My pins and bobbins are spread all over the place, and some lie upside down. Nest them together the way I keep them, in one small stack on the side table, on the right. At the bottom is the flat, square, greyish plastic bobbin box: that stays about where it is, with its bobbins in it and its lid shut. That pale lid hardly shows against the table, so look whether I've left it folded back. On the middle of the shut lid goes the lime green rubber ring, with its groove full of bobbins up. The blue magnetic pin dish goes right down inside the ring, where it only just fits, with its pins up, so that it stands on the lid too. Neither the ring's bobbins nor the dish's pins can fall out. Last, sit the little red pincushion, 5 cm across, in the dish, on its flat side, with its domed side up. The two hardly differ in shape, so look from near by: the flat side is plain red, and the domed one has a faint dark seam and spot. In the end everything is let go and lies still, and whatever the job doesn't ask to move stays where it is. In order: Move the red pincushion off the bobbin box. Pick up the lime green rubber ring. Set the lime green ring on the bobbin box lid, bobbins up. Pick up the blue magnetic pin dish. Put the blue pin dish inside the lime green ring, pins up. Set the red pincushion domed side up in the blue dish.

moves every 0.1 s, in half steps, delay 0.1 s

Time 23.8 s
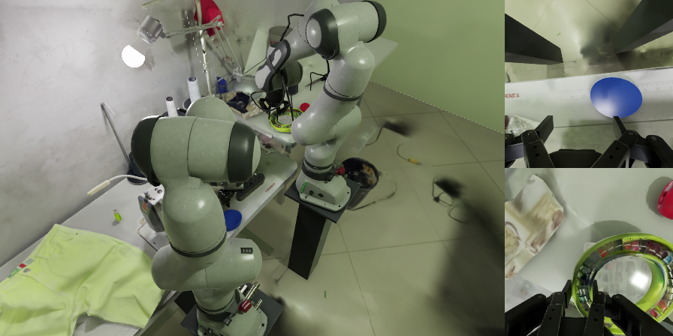C549 R519745538501600501598500482033e558601459 L481754428499600501429500430087e473602349

L479526461489500511500
L473534450486500514500
L474530452488500514500
L484518472492500510500
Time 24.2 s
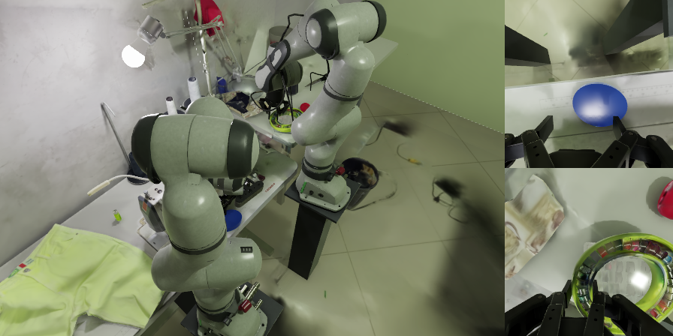C549 R519745538501600501598500482033e558601459 L476760418490599490430486430087e472603353

L491522485495500507500
L495528487
L494528489497500503500
L493520495
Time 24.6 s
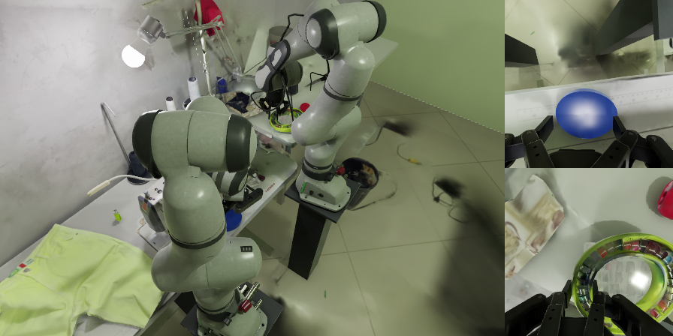C549 R519745538501600501598500482033e558601459 L475765416488599488430483431087e471604356

L491514496
L494512498
L494508493
L490500492
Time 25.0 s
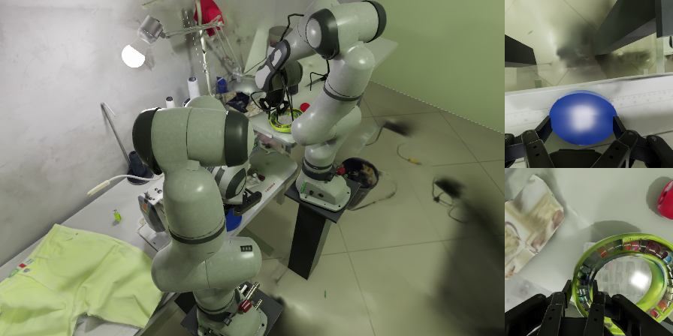C549 R519745538501600501598500482033e558601459 L474767415488598487430482431087e470605359

L489498489503500499500
L493504495509502493500
L499510497514502486500
L499514497517500481500
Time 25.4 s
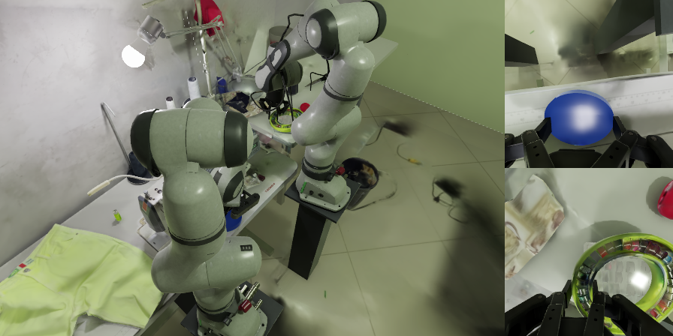C549 R519745538501600501598500482033e558601459 L473768414492599493429489430087e470605358

L497514497517500481500
L501508498511500489500
L503504497
R500500500500500500522 L503498503500500500460
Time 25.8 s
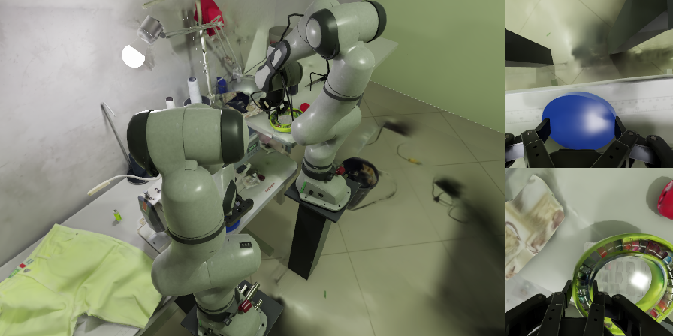C549 R519745538501600501598500482033e558601459 L473770413500600500429500430087e468605359

R500500500500500500522 L501498503500500500460
R500500500500500500522 L499500497500500500460
R500500500500500500515 L501500498500500500460
R501500498500500500507 L501500498500500500460
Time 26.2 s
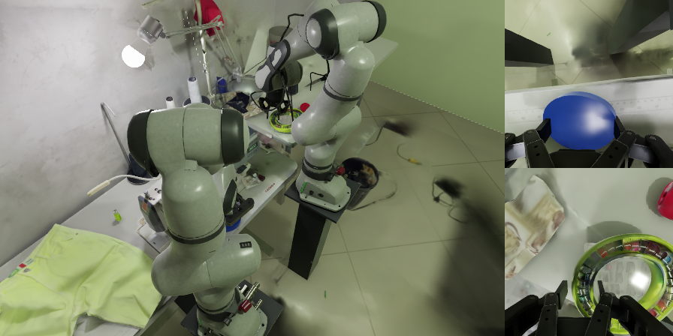C549 R519745539500600501598500482055e558601459 L473769414500600500429500430086e468605359

hold
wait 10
R500474500 L507474503498490490490
R500448500 L515448506492478482490
R499434497490498513500 L526424515491472475490e542478409
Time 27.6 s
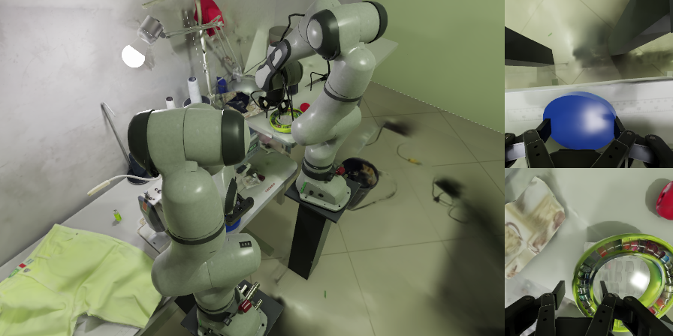C549 R519738538499600501598501482055e561601455 L473765414505600498436502423086e471603352

R499442493482496527500 L540416523491472470490e537482411
R499454491478494536500 L543426531494476472490
R499456487481494535500 L532444528494476478490
R496454479479494535500 L532448528493476480490
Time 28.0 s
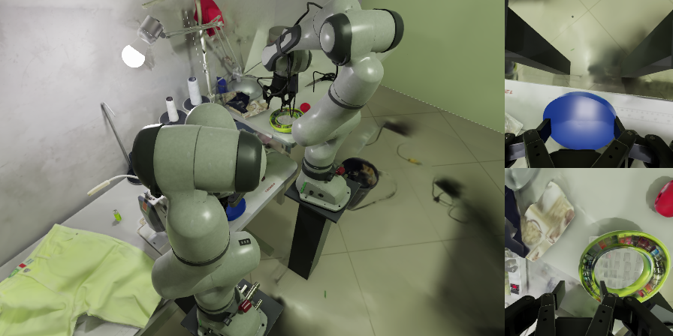C549 R519730536480597488597518483055e568601450 L480752419522597497450508414086e476601341

R500454480479494535500 L534440532491478479490
R501454481481494535500 L534440534493478480490
R500454478481494535500 L532444533493476480490
R499456476481494535500 L531446535493476480490
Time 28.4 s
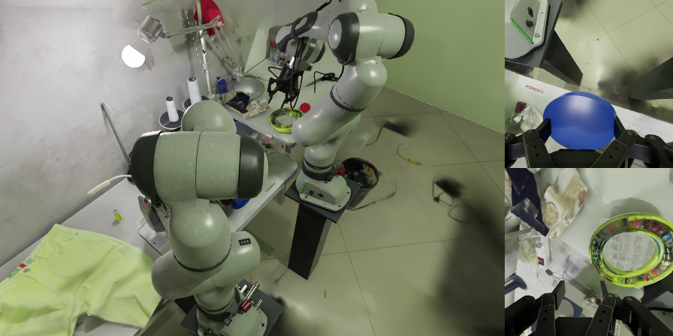C549 R519720531457587474590539483055e573602449 L488740426537593497468510406086e476601338

R500454480481494535500 L531444535491478479490
R501456481481494535500 L529444540491476479490
R502456479481494535500 L529446540494476478490
R501456481481494535471 L528448542494476478490
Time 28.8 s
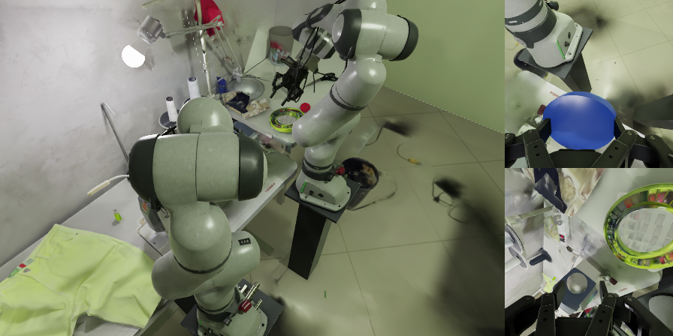C549 R520711526439569461579558479055e575602452 L494728434551586500486509401086e476601337

R501456481481494535471 L528450542491476479490
R503456482481494535474 L524450547491476479490
R503456482481496535483 L522450550492476477490
R503456482482496534492 L520454552492474477490
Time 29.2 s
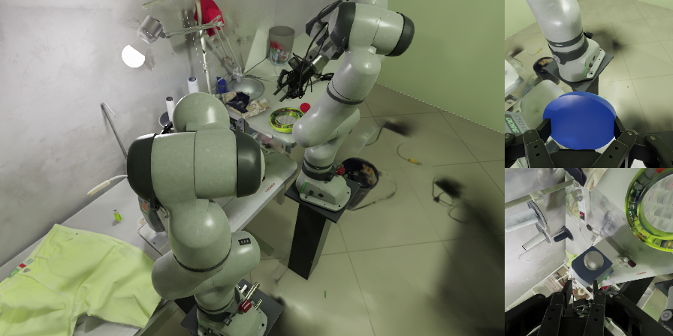C549 R520702521426545450563573472026e573602460 L500718443564577507505504400086e474601339

R505456483482494534500 L518454555492474477490
R505456483481494535500 L517458559494474478490
R504456484481494535500 L515460558492476477490
R503458482482496534500 L514462560492476477490
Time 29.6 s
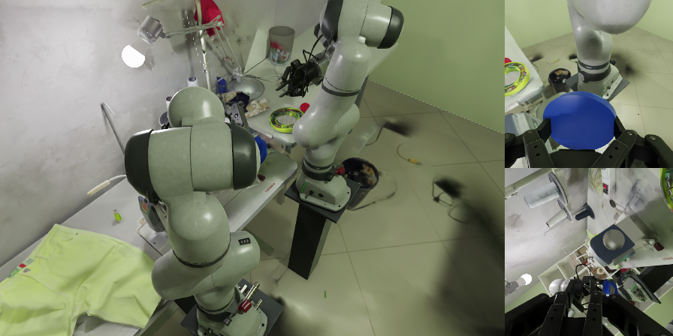C549 R521692516420518442545581463026e568602470 L504709455574566516524497403086e472601342

R503456482482496534500 L512462564492474477490
R505456483483496536500 L509464567492474477490
R507458483483496536500 L509468567491474479490
R506460485482496534500 L508470568491474479490
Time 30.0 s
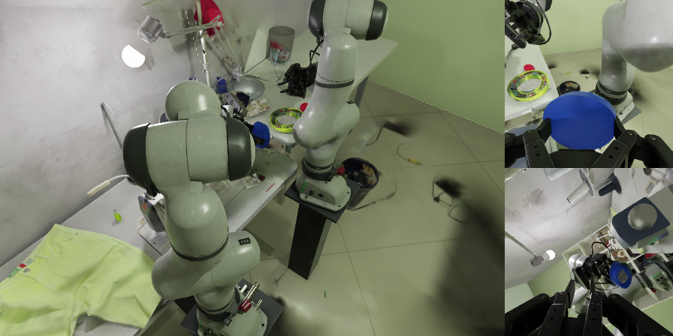C549 R522683511422490439526584453026e561605482 L506701468580554527541486410086e470602348

R506460485482496532500 L511472567493474480490
R504478495492498518500 L513472566494474478490
R501496503 L515474569492474477490
R500500506 L519474569492474477490
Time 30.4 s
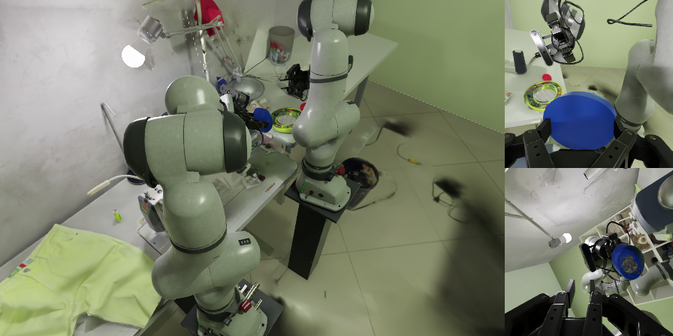C549 R523678508426475438516583447026e556607489 L508695481581543540554473420086e469603353

R501496503 L522474568494474478490
L514484540496484488490
L512488533496486490490
L513484536495484487490
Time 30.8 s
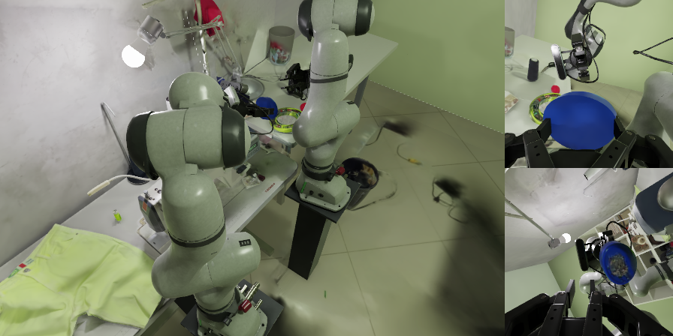C549 R523678508426475438516584447026e556607489 L511691491579535550560463429086e469604357

L520484541495484485490
L516492524497490492490
L508494518498492495490
L508492518499492493490
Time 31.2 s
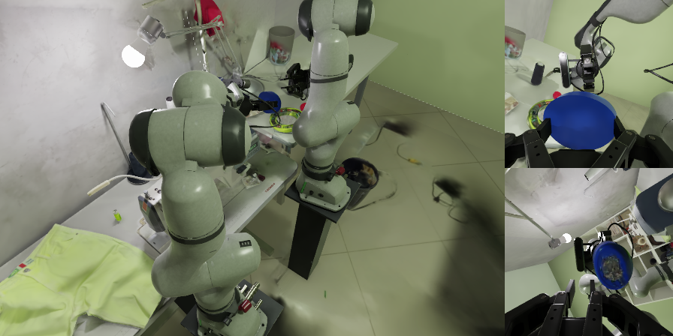C549 R523678509425475438515584447026e557607489 L515688497577530556564457436086e469605359

L514492519499492493490
L508494516498492495490
L507494514497494497490
L509494515498494495490
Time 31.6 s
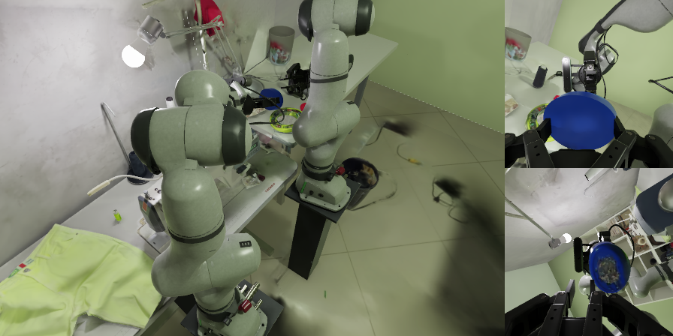C549 R523678509425475438515584447026e557607489 L517687499575528559565454439086e470605360

L509494515498494495490
L505496513500496496490
L503498508
L498500504
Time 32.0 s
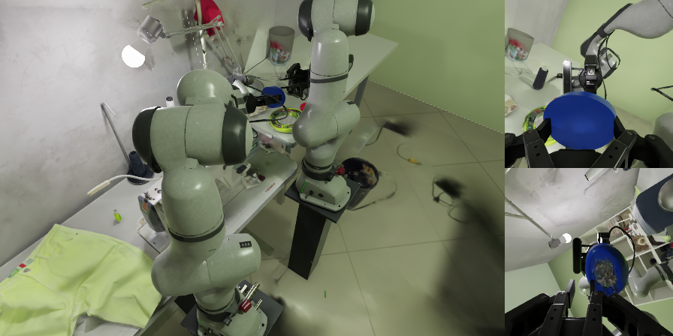C549 R523678509425475438515584447026e557607489 L518686501575526561565452441086e470605361

hold
hold
hold
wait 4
R494500498
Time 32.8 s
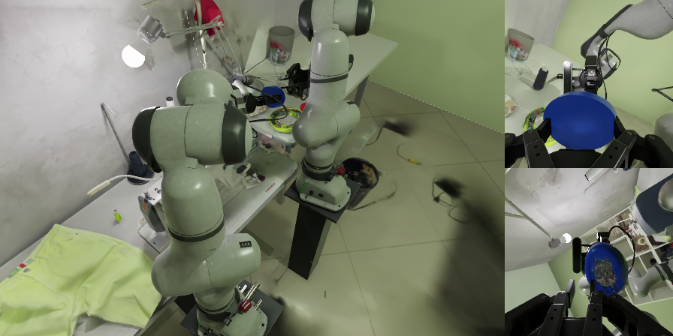C549 R523678509425475438515584447026e557607489 L518686501575526561565452441086e470606361

R489500495
R487500495
R487502495
R487502495
R488500493
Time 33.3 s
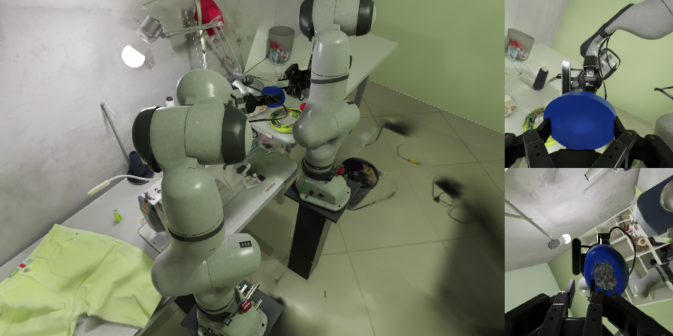C549 R521678508425475438515584448026e557606487 L518686501575526561565452441086e470606361

R488498493
R487498495
R487500495
R488500493
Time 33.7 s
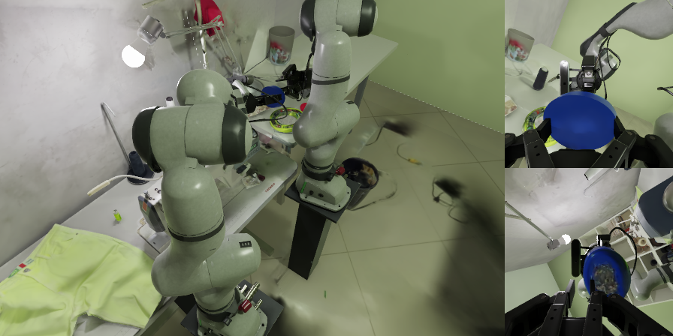C549 R518678506425475438515584448026e558606485 L518686501575526561565452441086e470606361

R488500493
R490498494
R488498493
R488498493
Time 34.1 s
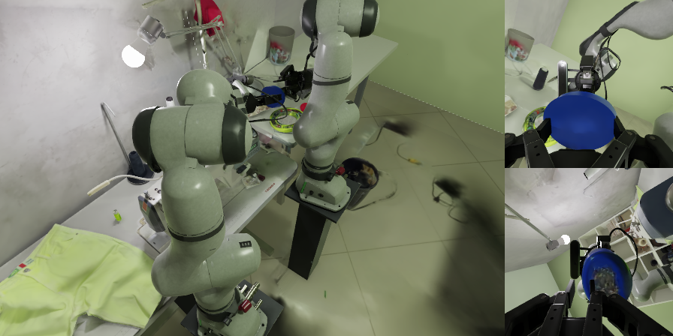C549 R516677505425475438515584448026e558605484 L518686501575526561565452441086e470606361

R488498493
R489498491
R489496491
R490496492
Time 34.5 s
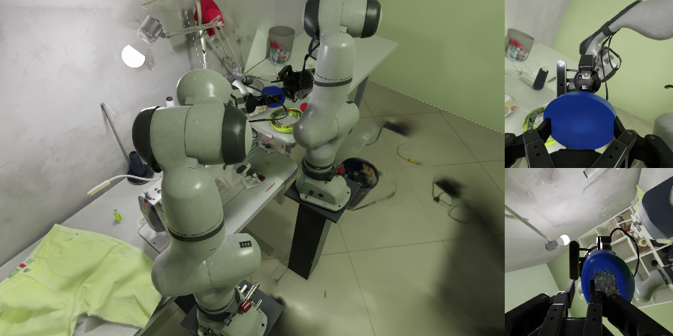C549 R514677503425475438515584448026e560604481 L518686501575526561565452441086e470606361

R495498496
hold
R498500499498500499474
R498500499498500499474
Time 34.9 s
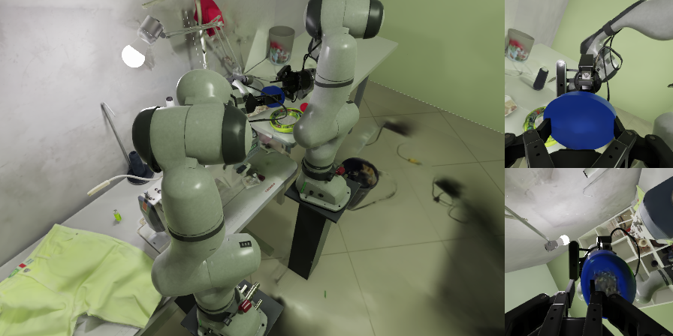C549 R513677503425475438515584447023e560604480 L518686501575526561565452441086e470606361

R498500499499500502477
R498498499499500502486
R500500500498500499492
R500500500498500499492
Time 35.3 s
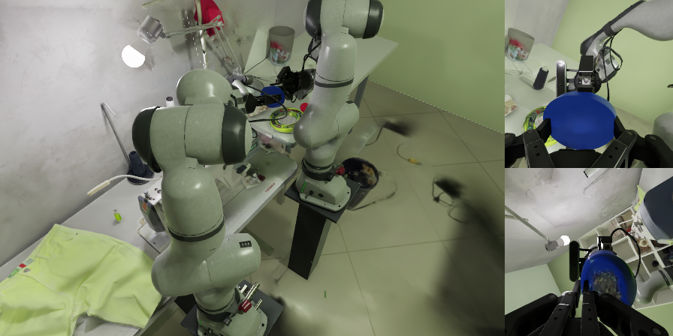C549 R513677503425475439515584447008e560604481 L518686501575526561565451442086e470606361

R500500500500500500492
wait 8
L502500501500500500514
hold
hold
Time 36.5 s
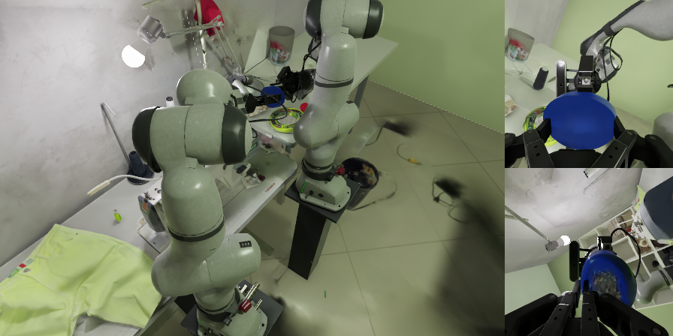C549 R513677503425475439515583447008e560604481 L518686501575526561565452441088e470606361

hold
L495500502
hold
hold
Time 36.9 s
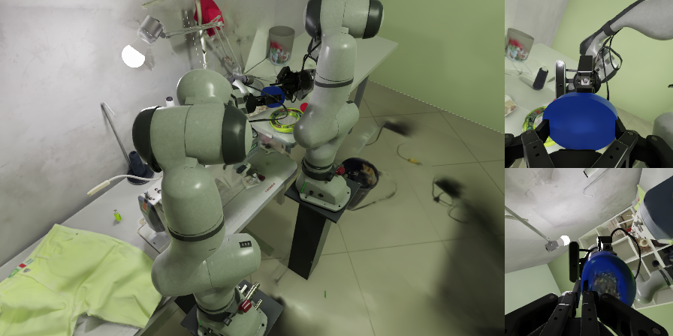C549 R513677503425474439515584447008e560604481 L518686501575526561565452441088e470605360

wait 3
R516508513503500493493 L479494483
R532514526505502487493 L460488466
R532522533510506476493 L446480454
R522528526513508469493 L451480451
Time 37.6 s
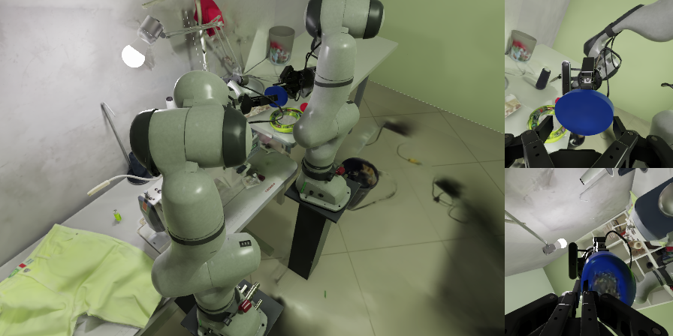C549 R518680508422484440521584450008e563604478 L511684496574526562565451442088e470604356

R507534520517506464493 L452482454
R507532520515506465493 L450482453
R504540521514508467493 L449482455
R500542520516508468493 L455484457
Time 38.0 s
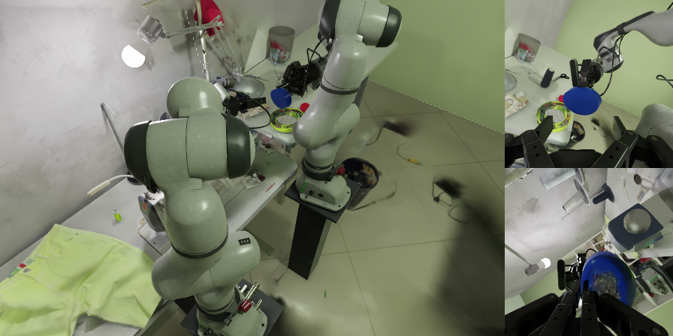C549 R520688513419512443541581458008e570602467 L501680488574526562565451442088e471602347

R502542520516508466493 L474492474
R502540520515508465493 L494496489
R502542520515508465493 L506502500
R500542520515508465493 L503502503
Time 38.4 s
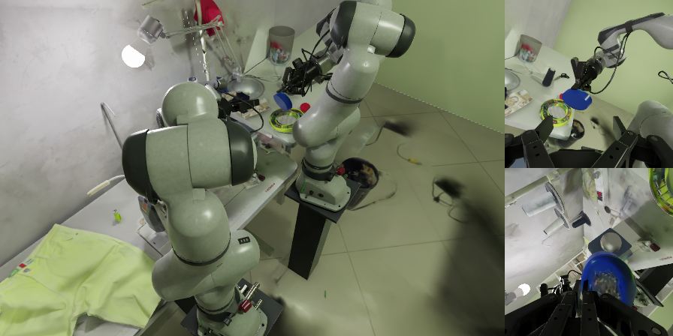C549 R521697518422538450558573465008e575602456 L497679484575526561565451441088e472601343

R502540522516508466493
R502540520516508466493
R502542520515508465493
R502542520515508465493
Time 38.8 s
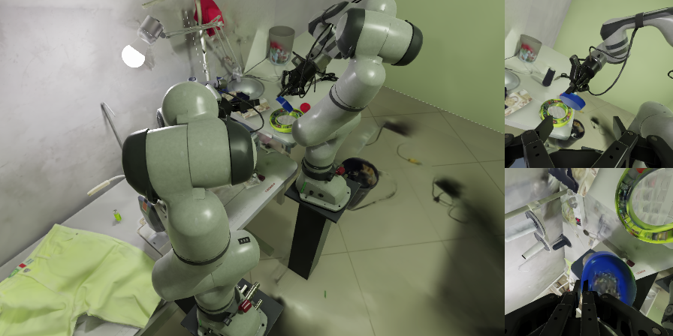C549 R522705523432562460574560469008e577603447 L497679484575526561565451441088e472601343

R502542522516508468493
R504542521516508466493
R504542521516508466493
R504540521516508466493
